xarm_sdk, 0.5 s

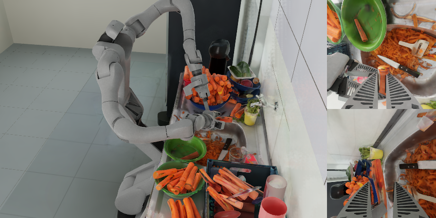R 295 -49 246, 33 80 -50, -12 -50 -86, 62. L 251 -46 258, 37 -41 -83, -8 88 -47, 18. Base. Camera 288 -1573 1344, -16 81 -56, 98 19 0
right.set_servo_cartesian([294.9, -49.3, 245.9, -120.4, -4.2, -20.2])
right.set_gripper_position(438)
left.set_servo_cartesian([250.9, -46.4, 258.1, -150.4, 16.8, -165.3])
left.set_gripper_position(130)
base.move(0.0, 0.0, 0.0)

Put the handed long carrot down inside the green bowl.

right.set_servo_cartesian([295.9, -48.0, 245.2, -120.7, -4.3, -20.0])
right.set_gripper_position(3)
left.set_servo_cartesian([251.5, -46.3, 258.2, -150.4, 16.8, -165.3])
left.set_gripper_position(0)
